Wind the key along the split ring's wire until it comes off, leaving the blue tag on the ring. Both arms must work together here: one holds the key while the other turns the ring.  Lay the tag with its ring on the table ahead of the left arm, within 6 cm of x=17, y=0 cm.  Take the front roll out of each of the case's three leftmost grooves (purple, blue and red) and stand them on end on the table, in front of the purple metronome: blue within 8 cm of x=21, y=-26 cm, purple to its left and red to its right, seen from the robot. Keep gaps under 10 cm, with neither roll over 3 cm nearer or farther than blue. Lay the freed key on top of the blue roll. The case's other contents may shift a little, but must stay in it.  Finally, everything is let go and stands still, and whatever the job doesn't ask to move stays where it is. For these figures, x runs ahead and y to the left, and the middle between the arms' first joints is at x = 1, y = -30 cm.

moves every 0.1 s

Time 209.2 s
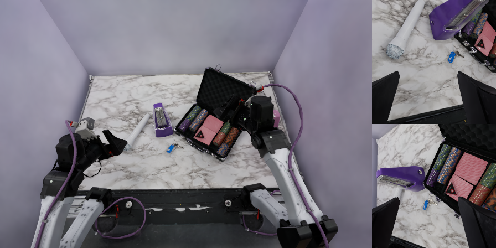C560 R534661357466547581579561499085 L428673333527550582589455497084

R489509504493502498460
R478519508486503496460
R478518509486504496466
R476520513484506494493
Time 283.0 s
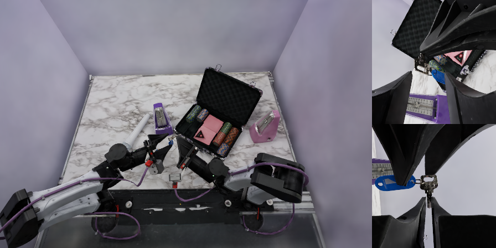C560 R487670335419479555512403480007 L483671333591504542524576440046

R500497499 L500496500
R501497500 L501497500
R501497500 L501497500
R501498500 L501497500
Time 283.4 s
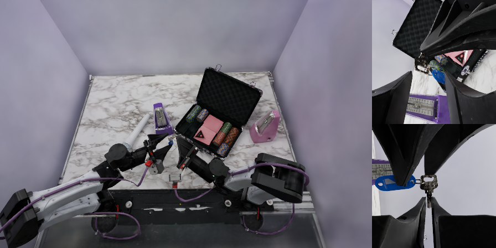C560 R487670334419478555512403480007 L483671333591504542524577440046

L500498500
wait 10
L501498499
L502497499
L502496499
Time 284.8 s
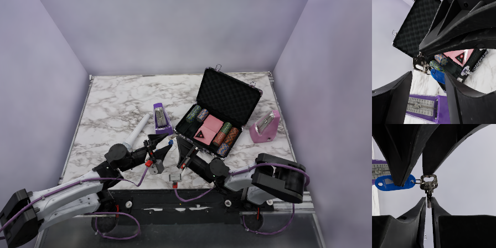C560 R487669334419478555513403480007 L483671333591504542524577440046

L502496499
L502496500
L502496501
L501496501
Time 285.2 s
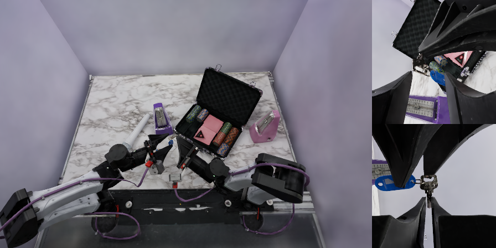C560 R487669334419478555513403480007 L484670332591503541524577440046

L501497501
L501498501
hold
hold
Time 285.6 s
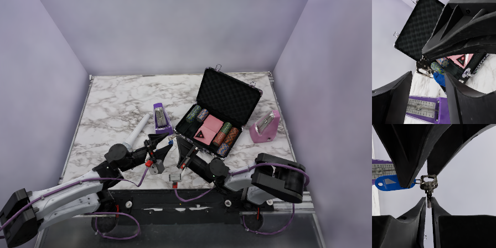C560 R487669334419478555513403480007 L484669333591503542525577441046

hold
L500502500
L500502500
L500502500
L500502500
L500502500
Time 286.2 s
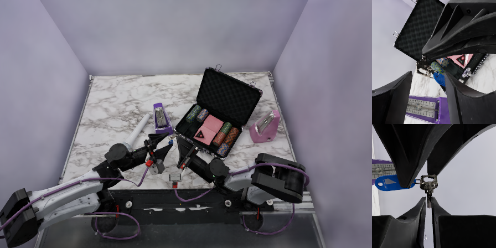C560 R487669334419478555513403480007 L484669333591503542525577441046

hold
hold
hold
hold
L500500500500500500462
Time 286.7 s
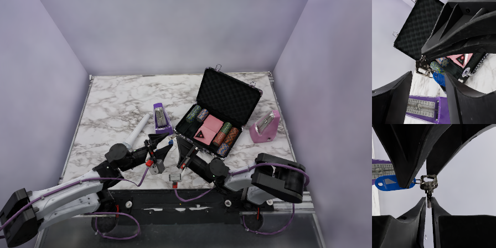C560 R487669334419478555513403480007 L484670333591503542524577441041

L500500500500500500462
L500500500500500500472
L500501499500501500490
L500500499500501500490
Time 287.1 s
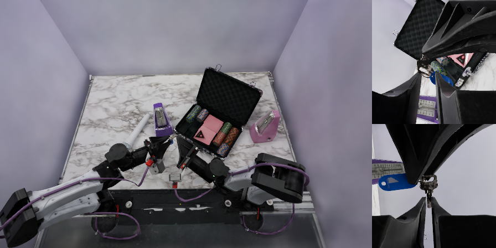C560 R487669334419478555513403480007 L484670333590503543525577441019

L500500499500501500490
L498501497501501501490
L495501496502501501490
L494502496503501501490
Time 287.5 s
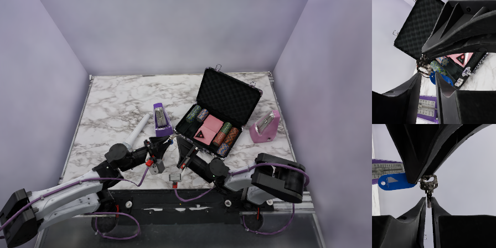C560 R487669334419478555513403480007 L483669333591503542525577441019

L495502496502501501490
L496506498500501500490
L496508499492500498490
L496507499485500495490
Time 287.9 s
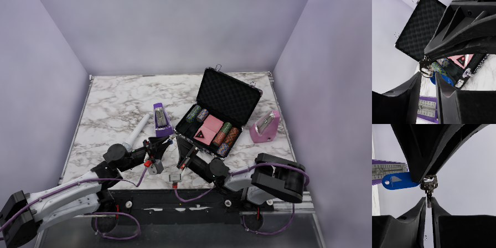C560 R487669334419478554513403480007 L483669332591502542526575439019

L496507499478500492490
L496505499474500490490
L497503500473500489490
L498501499472500488490
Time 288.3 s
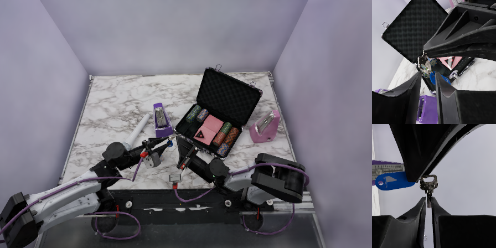C560 R487669334419478554513403480007 L482670333591503542532558425019

L498501499472501488490
L499501499472501488490
L499501499472501488490
L500502499471501488490
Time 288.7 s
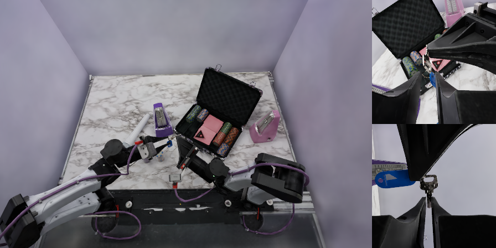C560 R487670334419478554513403480007 L482669333591502541538533414019

L499502499471501488490
L499501499471501488490
L499501499472501488490
L499501499472501488490
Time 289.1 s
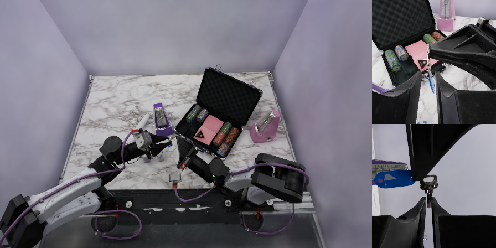C560 R487670334419478555513403480007 L482669334591502541541505409019

L499501499472501488490
L499501499472501488490
L500501499472501488490
L500500499473501488490
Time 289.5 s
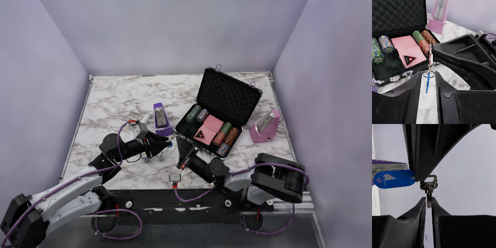C560 R487670334419478555512403480007 L481670334591503541540477411019

L500501499473501488490
L500500499473501488490
L500500499473501487490
L500500499473501487490
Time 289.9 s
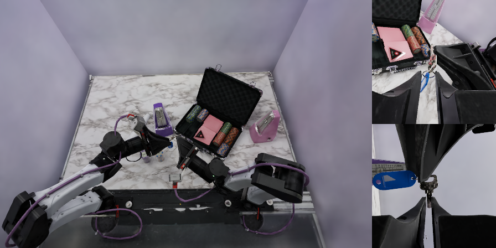C560 R487670334419478555512403480007 L481670334591503541536451421019

L499500499473501487490
L499500499474501487490
L499500499477501489490
L499500499480500490490
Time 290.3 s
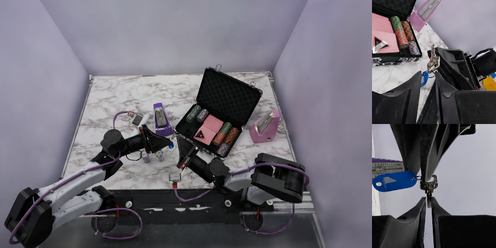C560 R487670335420478556513403480007 L482671335592503540530429436019

L498501498485500492490
R498500499 L498501498489500494490
L497502499494500496490
R498501499 L497504499497500497490
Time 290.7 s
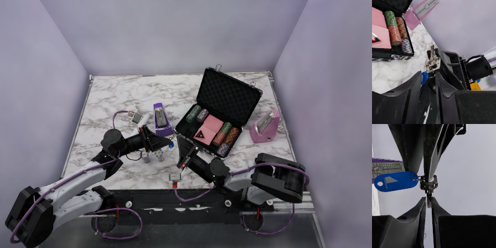C560 R488669335420477556513403480007 L482670335592502540526420445019

R498502500 L497504499
R499502500 L497505499
R498502500 L497505499
R498502499 L497505499
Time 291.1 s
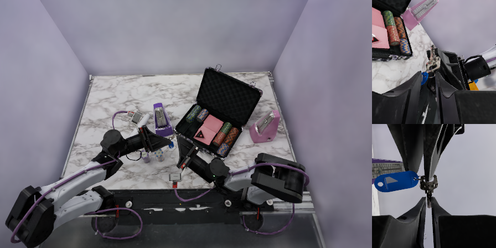C560 R487669334420477555513403479007 L482670335592500540524420446019

R499502499 L498504499
R499502500 L499504500
L499504500
L499503500
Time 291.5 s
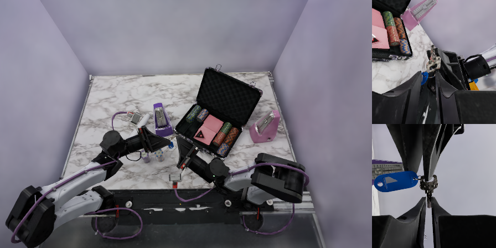C560 R487669334419478555513403480007 L481670334592500540524420445019

L500503500
L500502500
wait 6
L501501500501500502528
L502501499503500503528
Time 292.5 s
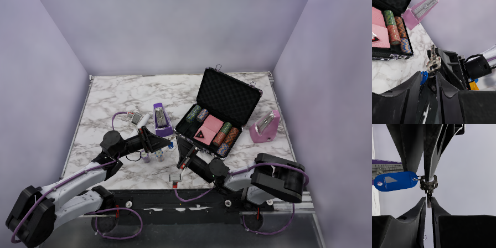C560 R487670334419478555513403480007 L481671334592501540525420445033

L503500499524500511525
L502496500545500519500
L502492500563500525500
L501489503573500528500
